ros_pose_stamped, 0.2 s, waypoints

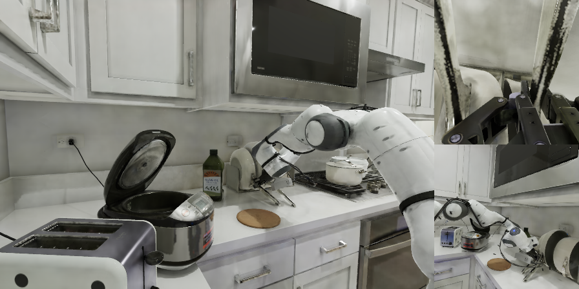R 792 -300 66, 73 -9 -68, 5 100 -7, 12. Camera -15 572 392, 80 -59 -8, -59 -81 1
pose: {position: {x: 0.7917, y: -0.2999, z: 0.0662}, orientation: {x: 0.011, y: 0.916, z: -0.043, w: 0.399}}
gripper: {position: 0.0124}

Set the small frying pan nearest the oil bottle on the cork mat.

pose: {position: {x: 0.7846, y: -0.2965, z: 0.0839}, orientation: {x: 0.011, y: 0.916, z: -0.039, w: 0.399}}
gripper: {position: 0.0001}
